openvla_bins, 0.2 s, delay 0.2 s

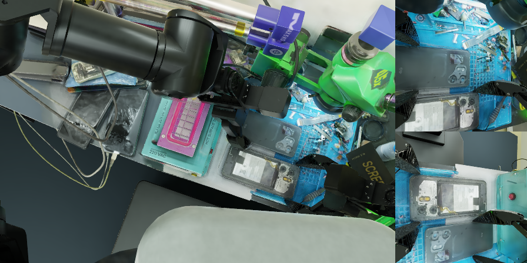R 211 115 828, -56 -4 83, 34 -92 19, 80. L 134 -9 848, 46 34 82, -34 92 -19, 75. Camera 838, 0 -20 -98

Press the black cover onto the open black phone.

128 128 128 128 128 128 183 126 137 125 128 128 128 165
